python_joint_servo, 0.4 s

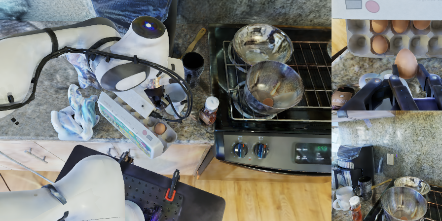R joints -65 -56 71 -155 60 113 -18, 365 30 116, 0 3 -100, 38 92 3, 33. Camera 32 -130 798, 43 14 -89, 32 -95 0
arm.servo_j([-1.133, -0.973, 1.236, -2.706, 1.039, 1.966, -0.311])
arm.gripper.move(0.033)

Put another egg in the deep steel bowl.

arm.servo_j([-1.423, -0.811, 1.093, -2.457, 0.785, 1.875, -0.429])
arm.gripper.move(0.017)
